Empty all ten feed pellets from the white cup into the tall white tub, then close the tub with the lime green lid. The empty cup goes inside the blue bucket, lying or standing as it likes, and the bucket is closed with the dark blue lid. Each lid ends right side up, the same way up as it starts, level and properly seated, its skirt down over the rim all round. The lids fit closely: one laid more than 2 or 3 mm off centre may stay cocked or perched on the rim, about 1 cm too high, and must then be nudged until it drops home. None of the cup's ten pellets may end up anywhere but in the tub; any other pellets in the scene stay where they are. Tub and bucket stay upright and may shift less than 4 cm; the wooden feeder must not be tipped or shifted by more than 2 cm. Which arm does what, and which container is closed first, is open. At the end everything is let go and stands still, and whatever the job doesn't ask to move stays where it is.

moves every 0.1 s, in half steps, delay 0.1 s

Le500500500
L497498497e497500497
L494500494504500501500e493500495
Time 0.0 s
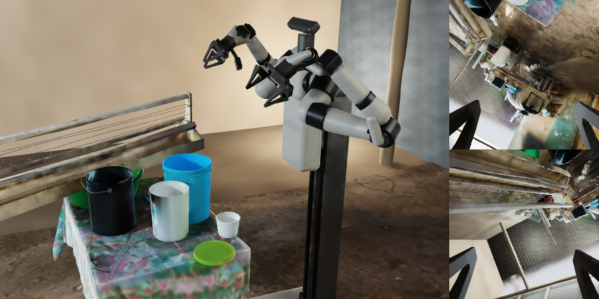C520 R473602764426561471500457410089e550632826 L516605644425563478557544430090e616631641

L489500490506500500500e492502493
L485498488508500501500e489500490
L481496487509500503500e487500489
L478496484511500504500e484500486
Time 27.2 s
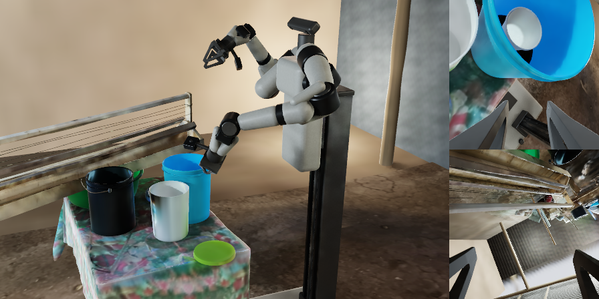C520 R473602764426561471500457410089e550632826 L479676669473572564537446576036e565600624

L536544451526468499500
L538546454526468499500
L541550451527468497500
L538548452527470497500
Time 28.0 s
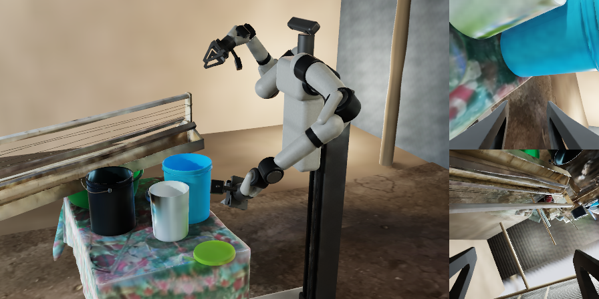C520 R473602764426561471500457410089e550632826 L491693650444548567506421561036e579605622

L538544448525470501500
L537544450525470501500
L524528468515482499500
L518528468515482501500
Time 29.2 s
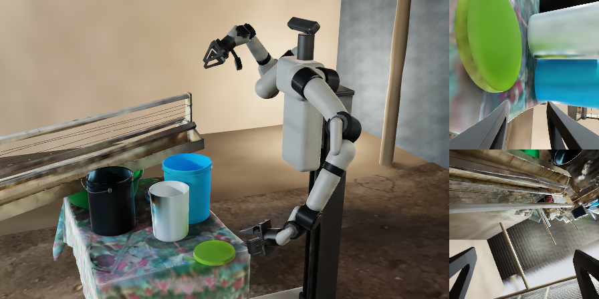C520 R473602764426561471500457410089e550632826 L505717625416527547484405525036e581624625

L501522485514488503500
L494516492512490502500
L490512486511490504500
L490514481509490505500
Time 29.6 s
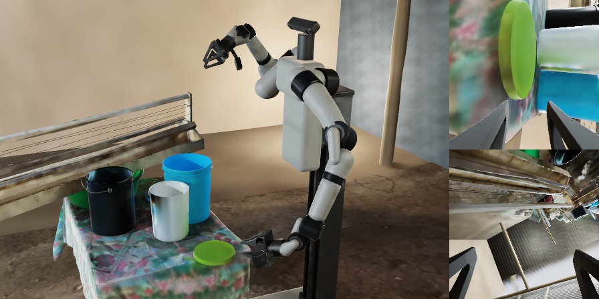C520 R473602764426561471500457410089e550632826 L505723620412524541482403516036e579632627

L495514490508492503500
L495512496508494503500
L494508494508494503500
L494506492508494503500
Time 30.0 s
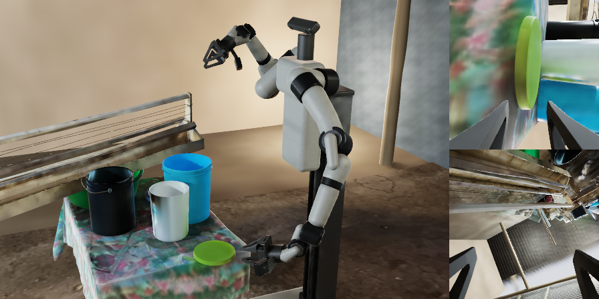C520 R473602764426561471500457410089e550632826 L505727617410522537481402511036e577637629

L496506494508496503500
L496506494505496504500
L494502498503496503500
L495498502
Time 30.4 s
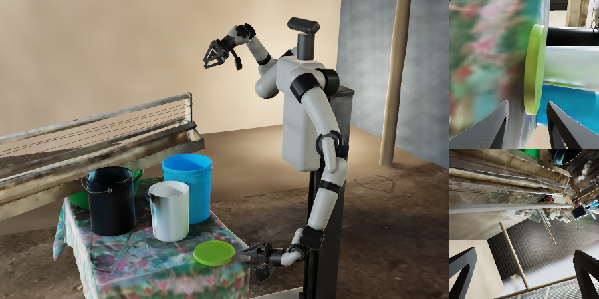C520 R473602764426561471500457410089e550632826 L505729616408520535481402508036e575640631

L498496499
L498496499
L496496501
L496496499
L496496499
L498496499
hold
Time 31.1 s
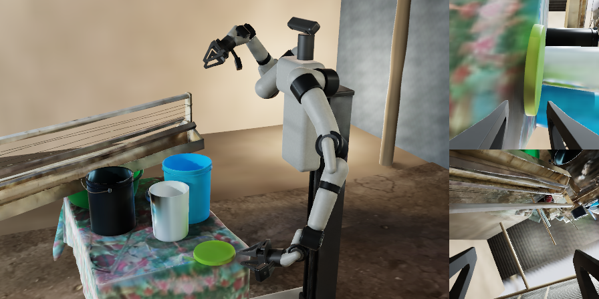C520 R473602764426561471500457410089e550632826 L504729616408520535482402507036e575640631

hold
L488498504
L476500506
L472500507
L478500507
L483500500
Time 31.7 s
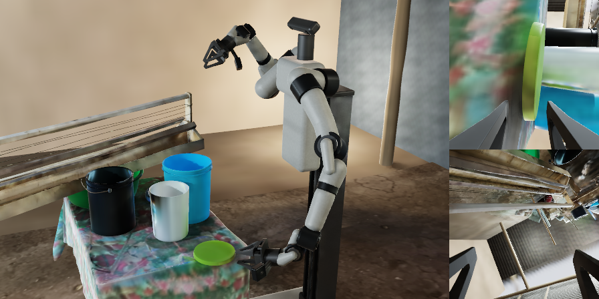C520 R473602764426561471500457410089e550632826 L501729618408518535483402506036e574641632

L484502498
L480502501
L481502506
L483504505
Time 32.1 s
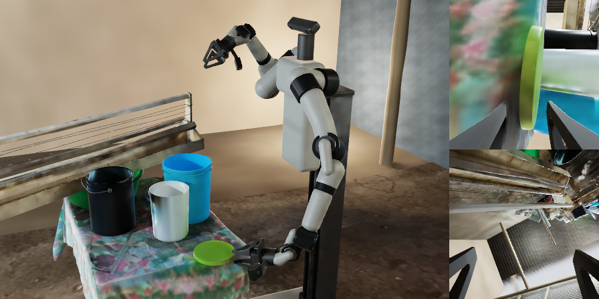C520 R473602764426561471500457410089e550632826 L499729618408518534483402506036e572642632

L487502502
L492502499498502499465
L496500499499502497465
L496500499498500499480
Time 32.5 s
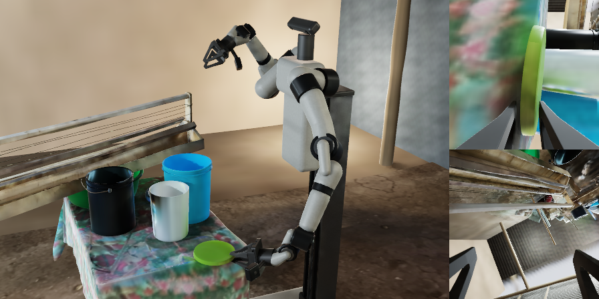C520 R473602764426561471500457410089e550632826 L497730619408518534483402506018e571643633

L498500499498500499486
L498500499498500499487
L500502500501500498487
hold
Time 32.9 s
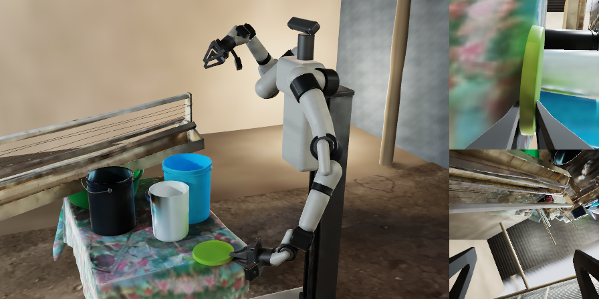C520 R473602764426561471500457410089e550632826 L496729619408518534483402506014e571642632

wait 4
L498462499500502500490
L494420498500504500490
L486390486499508504490
L479380469495508507488
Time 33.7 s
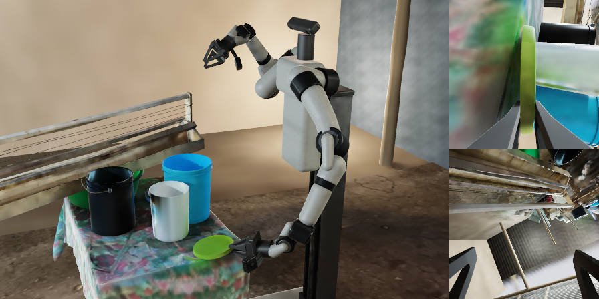C520 R473602764426561471500457410089e550632826 L496721622409518538482402504013e575635629

L471380475499510508489
L469384491502514505489
L467388492502516505490
L460386492502516507490
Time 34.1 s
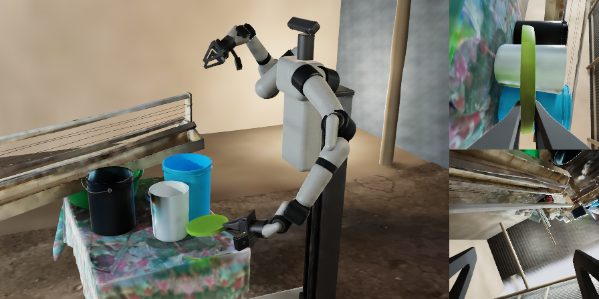C520 R473602764426561471500457410089e550632826 L490699618412516545485401506012e577620623

L452390498500518506490
L440390506500520506490
L424406524498522506490
L412426539497524503490
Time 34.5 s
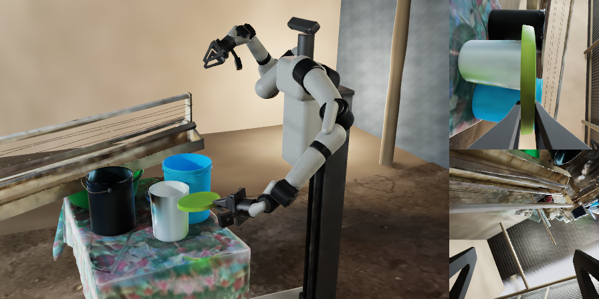C520 R473602764426561471500457410089e550632826 L482680618418515555487401508012e573613622

L418458551498522499490
L426476548498518499490
L433486544498518499490e439530516
L434492547498516499490
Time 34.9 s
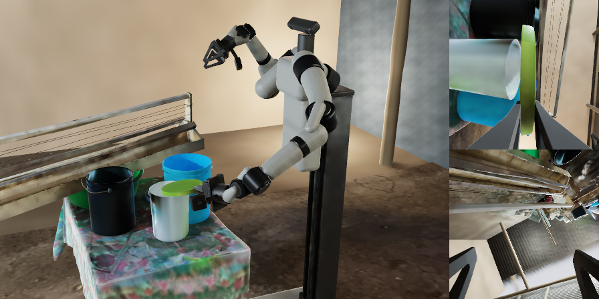C520 R473602764426561471500457410089e550632826 L467673626427519566486402513013e562615624

L434494553498516499490
L441500551497516497490
L456492535500510500490
L468486535503504503490
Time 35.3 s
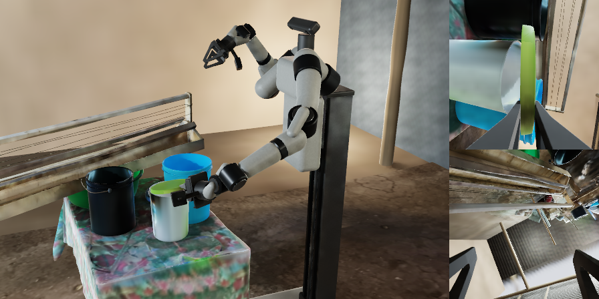C520 R473602764426561471500457410089e550632826 L457675634435525572484403518013e550619629

L481490536
L489496532500502500490
L490494522
L493496514
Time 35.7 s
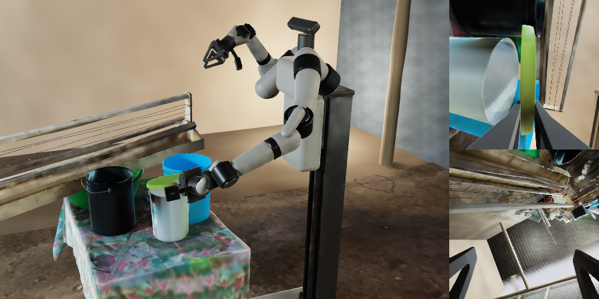C520 R473602764426561471500457410089e550632826 L453674641437524573483403518013e548620630

L490492516
L491492514501502503490
L493494513
L493492514
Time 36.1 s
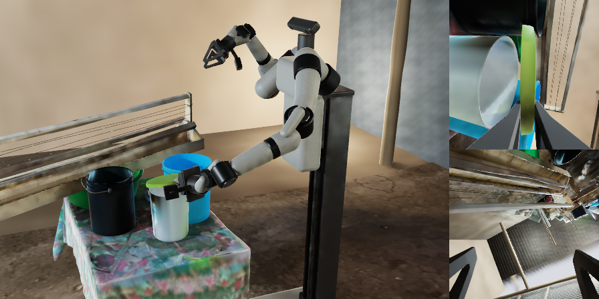C520 R473602764426561471500457410089e550632826 L452675643437525573483403518013e548620630

L492494516
L492492512
L494492504
L495492502
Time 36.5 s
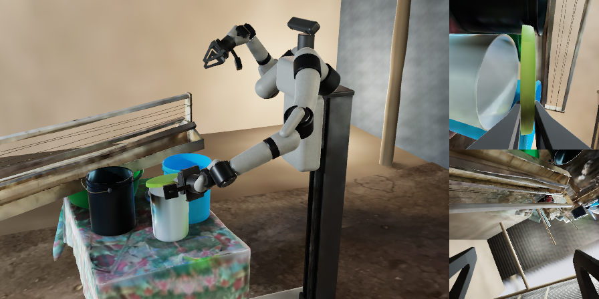C520 R473602764426561471500457410089e550632826 L452675645437525574483403519013e548620630

L495492502
L495492502
L495492502
L495492502
L497494503
L497496501
L497496501
L499496502
hold
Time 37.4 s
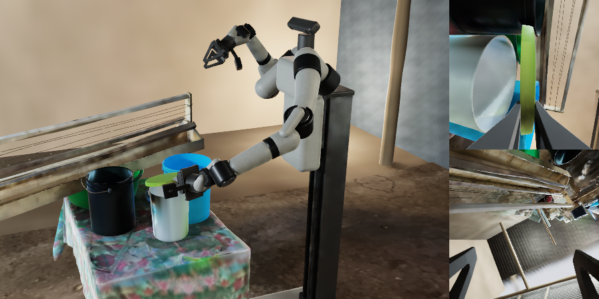C520 R473602764426561471500457410089e550632826 L451674645437524574484403518012e548620630

hold
hold
hold
L502512507
L503524514
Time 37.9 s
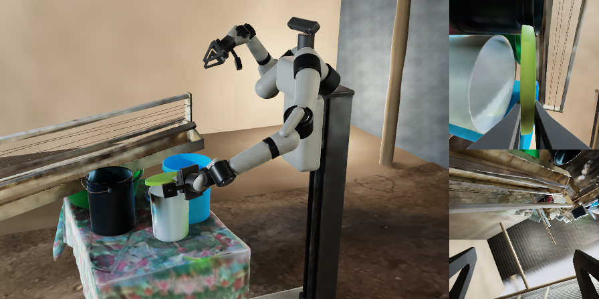C520 R473602764426561471500457410089e550632826 L451674646437524574485403518012e548620630

L507530515
L509536510
L509532505502500501490
L504528506
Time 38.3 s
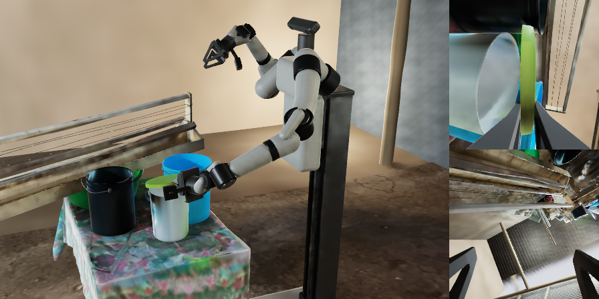C520 R473602764426561471500457410089e550632826 L451677647437524574485403518012e548622631

L507522498504500501490
L510512491
L510508489
L513508488503500499490
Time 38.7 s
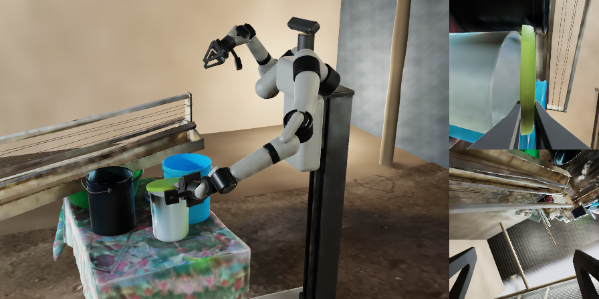C520 R473602764426561471500457410089e550632826 L452680647436521574487402517012e548624631

L512508491503500499514
L508508494503498499513
L507508498501500498511
L506508500
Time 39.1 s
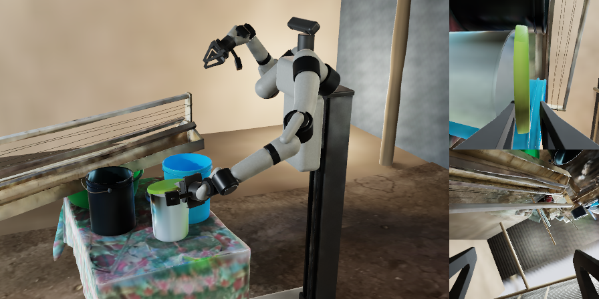C520 R473602764426561471500457410089e550632826 L453680646436521574487402516023e548624631

L504504499
L505504498
L504504499
L505504498512500508500
L506502496522500516500
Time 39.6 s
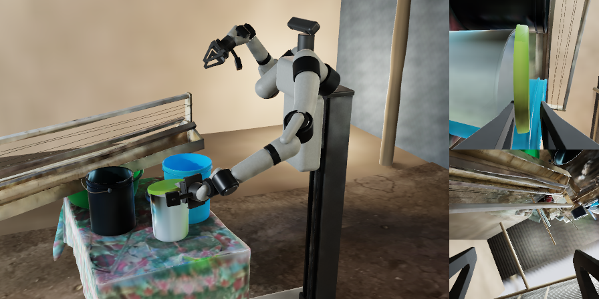C520 R473602764426561471500457410089e550632826 L453680646436519575489402515023e548625632

L505508498526498518500
L503510510529502519500
L501504509527502520500
L499502508524500517500
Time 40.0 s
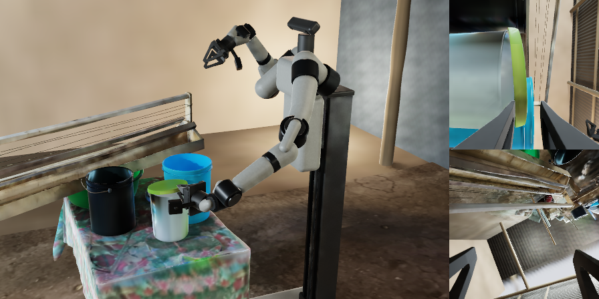C520 R473602764426561471500457410089e550632826 L455681643435497576503400499023e545630635

L506502502516502510500
L512504491506500502500
L514502484e510510497
L516502480
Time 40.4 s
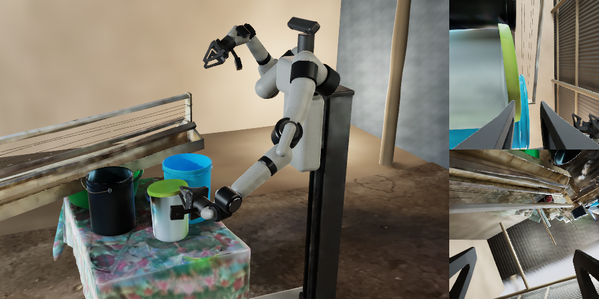C520 R473602764426561471500457410089e550632826 L456681643436486575509401489023e541632638

L525496473
L527480471
L536454458e555494464
L544438448e564486459
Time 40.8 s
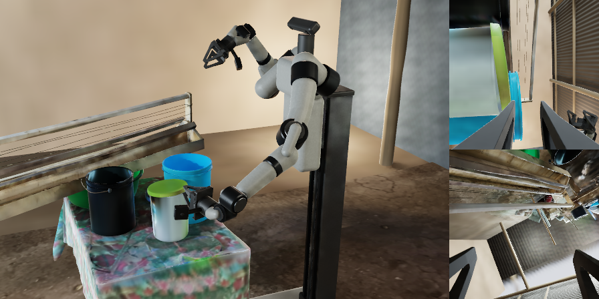C520 R473602764426561471500457410089e550632826 L460678638436485575510401489023e545632635

L533464461
L516496480
L503510503
L499508508
